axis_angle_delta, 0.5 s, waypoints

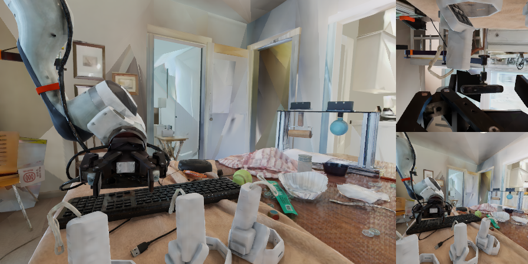R 305 -87 133, -40 -89 -23, 91 -41 -2, 74. Camera 186 -389 246, 65 75 -9, 76 -65 2

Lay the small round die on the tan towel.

position: 8.3 4.0 2.2; rotation: 0.74 0.27 0.61 15.5
